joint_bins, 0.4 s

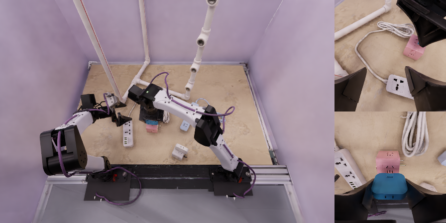R joints 57 132 127 -77 11 61, 249 86 104, 23 0 -97, -7 -100 -2, 65. L joints 14 82 39 -14 70 56, 302 221 105, 39 -87 -30, -91 -41 1, 87. Camera -108 10 855, 48 0 -88, 0 -100 0

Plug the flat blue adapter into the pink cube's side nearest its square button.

128 127 124 132 128 128 67 128 128 128 128 128 128 255
